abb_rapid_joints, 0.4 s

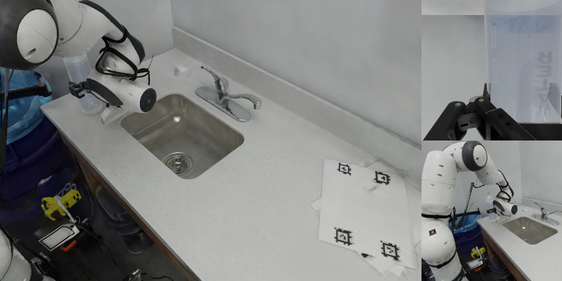R joints 5 21 20 -126 96 116 -146, 453 440 115, -8 98 -20, -100 -7 3, 68. Camera 97 -469 690, 53 48 -70, 68 -74 0
MoveAbsJ [5.4,21.4,19.6,-126.5,96.2,115.9,-146.2], vmax, fine, tool0;
g_MoveTo 68.4;

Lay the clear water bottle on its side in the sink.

MoveAbsJ [5.3,21.1,20.5,-127.1,98.3,117.7,-148.4], vmax, fine, tool0;
g_MoveTo 25.6;
